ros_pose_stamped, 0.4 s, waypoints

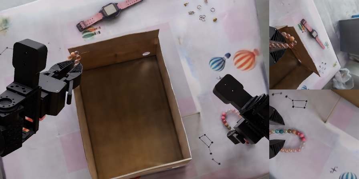R 253 -243 33, 8 3 -100, 49 -87 1, 30. L 463 106 210, 53 -53 -66, -64 -77 10, 10. Camera 156 61 966, 28 -9 -96, -29 -96 0
right_pose: {position: {x: 0.2528, y: -0.2434, z: 0.0332}, orientation: {x: -0.966, y: -0.256, z: -0.043, w: 0.006}}
right_gripper: {position: 0.0300}
left_pose: {position: {x: 0.4634, y: 0.1058, z: 0.2097}, orientation: {x: 0.865, y: -0.290, z: 0.366, w: 0.183}}
left_gripper: {position: 0.0097}

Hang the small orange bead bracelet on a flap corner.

right_pose: {position: {x: 0.2527, y: -0.2435, z: 0.0332}, orientation: {x: -0.966, y: -0.256, z: -0.043, w: 0.006}}
right_gripper: {position: 0.0290}
left_pose: {position: {x: 0.4935, y: 0.1507, z: 0.2061}, orientation: {x: 0.804, y: -0.389, z: 0.402, w: 0.203}}
left_gripper: {position: 0.0037}
